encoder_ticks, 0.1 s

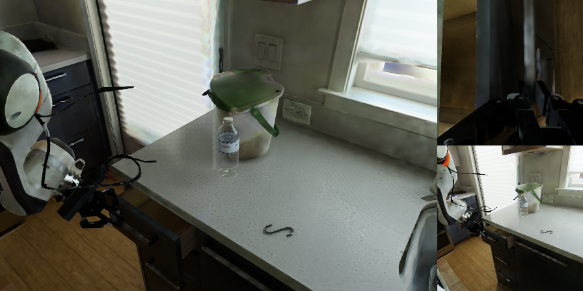R joints -21 18 57 -145 -81 127 18, 418 184 -69, 47 -42 -78, -86 -1 -51, 13. Camera 95 -484 638, 63 55 -55, 66 -75 0
1812,2251,2701,402,1124,3498,2253,13

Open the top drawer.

1770,2127,2771,311,1319,3604,2126,0
